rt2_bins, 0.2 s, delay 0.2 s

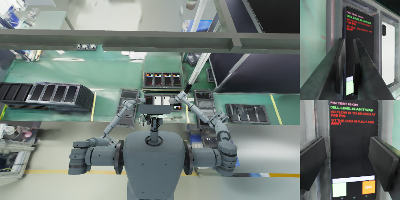R 567 -267 35, 34 -16 -93, -1 -99 16, 55. L 568 76 42, 40 -54 -74, -1 -81 59, 9. Camera -21 24 1359, 42 0 -91, 1 -100 1

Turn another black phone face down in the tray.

0 128 128 128 128 128 128 96 128 128 128 128 128 128 227
